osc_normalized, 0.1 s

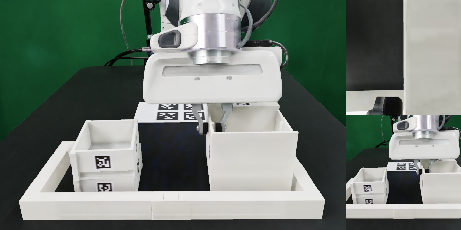R 571 29 88, 33 0 -94, 5 100 2, 8. Camera 1018 -33 296, -92 1 -39, 2 100 -2

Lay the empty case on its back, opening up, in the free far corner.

[-0.001, 0.000, -0.006, 0.000, 0.000, 0.000, 1.00]
